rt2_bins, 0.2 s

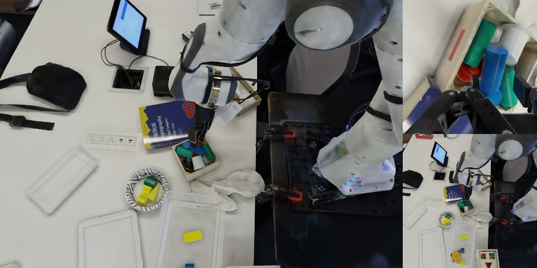R 446 -94 95, 15 42 -89, 46 77 44, 47. Camera 416 327 933, 2 -48 -88, -100 -7 2

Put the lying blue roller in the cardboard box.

0 128 130 124 128 128 128 119
